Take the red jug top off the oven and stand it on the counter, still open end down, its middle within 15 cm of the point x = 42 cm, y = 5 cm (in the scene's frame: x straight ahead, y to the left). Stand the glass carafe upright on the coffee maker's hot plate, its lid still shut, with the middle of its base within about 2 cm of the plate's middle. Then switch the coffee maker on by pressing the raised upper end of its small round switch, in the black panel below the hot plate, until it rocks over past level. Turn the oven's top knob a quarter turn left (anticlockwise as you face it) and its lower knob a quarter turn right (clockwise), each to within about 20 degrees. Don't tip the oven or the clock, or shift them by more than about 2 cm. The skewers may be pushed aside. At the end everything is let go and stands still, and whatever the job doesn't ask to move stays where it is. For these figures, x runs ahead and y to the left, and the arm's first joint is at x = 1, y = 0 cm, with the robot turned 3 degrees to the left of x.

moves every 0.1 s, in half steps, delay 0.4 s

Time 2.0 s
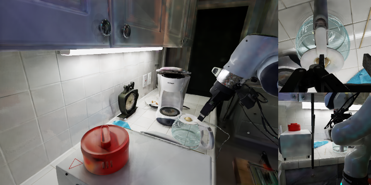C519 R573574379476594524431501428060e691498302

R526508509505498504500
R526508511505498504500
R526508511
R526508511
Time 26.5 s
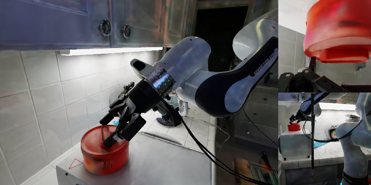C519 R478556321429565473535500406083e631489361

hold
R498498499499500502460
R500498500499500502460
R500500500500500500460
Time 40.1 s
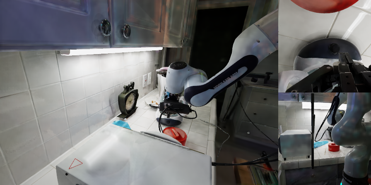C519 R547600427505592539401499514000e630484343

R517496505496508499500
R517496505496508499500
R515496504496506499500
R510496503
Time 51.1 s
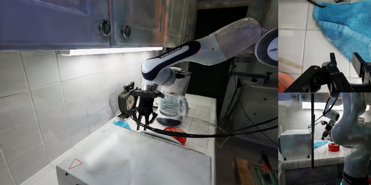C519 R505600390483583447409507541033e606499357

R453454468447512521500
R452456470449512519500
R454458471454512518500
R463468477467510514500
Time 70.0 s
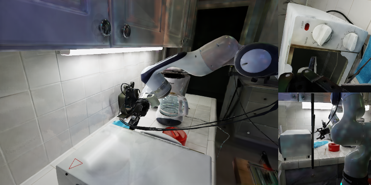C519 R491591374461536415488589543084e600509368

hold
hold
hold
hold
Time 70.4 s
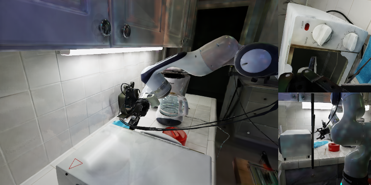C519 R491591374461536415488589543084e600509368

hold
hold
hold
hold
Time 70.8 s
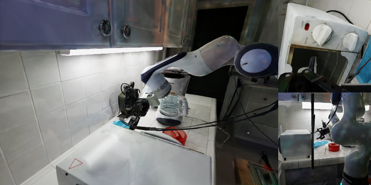C519 R491591374461536415488589543084e600509368

done
